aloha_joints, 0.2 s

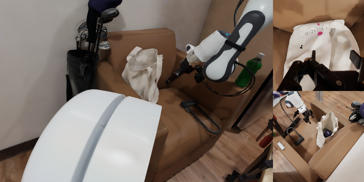R joints -6 44 4 -126 -8 201 -4, 632 8 29, 51 7 -86, -13 99 0, 75. Camera 279 680 482, 53 -60 -60, -70 -71 9
[-0.110, 0.775, 0.076, -2.202, -0.133, 3.512, -0.062, 0.86]

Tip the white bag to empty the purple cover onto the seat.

[-0.114, 0.918, 0.088, -2.058, -0.144, 3.532, -0.068, 0.86]
